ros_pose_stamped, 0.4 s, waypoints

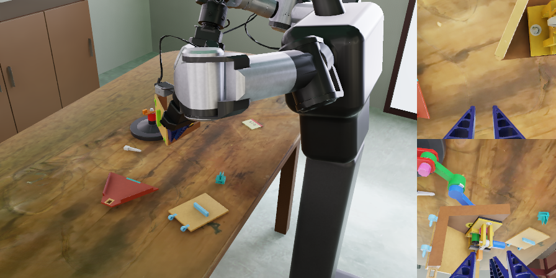R 417 -47 233, -3 49 -87, -97 -21 -9, 29. L 361 219 140, 44 -12 -89, -30 -95 -3, 17. Camera -241 1130 788, 40 -76 -51, -88 -47 0
right_pose: {position: {x: 0.4166, y: -0.0474, z: 0.2327}, orientation: {x: -0.759, y: 0.600, z: 0.168, w: 0.189}}
right_gripper: {position: 0.0286}
left_pose: {position: {x: 0.3612, y: 0.2188, z: 0.1404}, orientation: {x: 0.960, y: -0.152, z: 0.235, w: 0.023}}
left_gripper: {position: 0.0173}

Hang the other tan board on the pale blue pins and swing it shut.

right_pose: {position: {x: 0.4166, y: -0.0474, z: 0.2327}, orientation: {x: -0.759, y: 0.599, z: 0.168, w: 0.190}}
right_gripper: {position: 0.0289}
left_pose: {position: {x: 0.3225, y: 0.2488, z: 0.1196}, orientation: {x: 0.972, y: -0.162, z: 0.172, w: 0.010}}
left_gripper: {position: 0.0157}
